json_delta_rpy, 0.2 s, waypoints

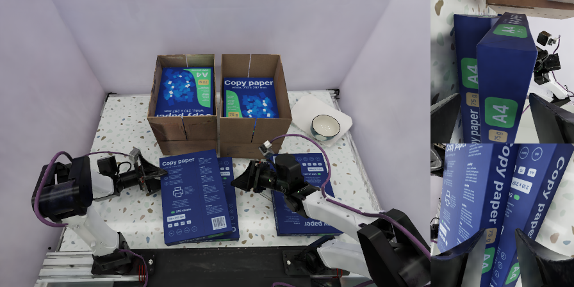R 241 -63 100, 46 78 -42, 32 -59 -74, 39. L 271 199 64, 39 -91 -17, 11 -14 98, 86. Camera -80 -1 851, 54 1 -84, 0 -100 -2

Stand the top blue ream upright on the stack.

{"right": {"position": {"x": -8.4, "y": -1.6, "z": 44.1}, "rotation": {"roll": 14.1, "pitch": -7.0, "yaw": 4.5}, "grip": 0.57}, "left": {"position": {"x": 18.8, "y": -14.2, "z": 5.1}, "rotation": {"roll": -0.3, "pitch": -2.5, "yaw": 1.9}, "grip": 0.97}}
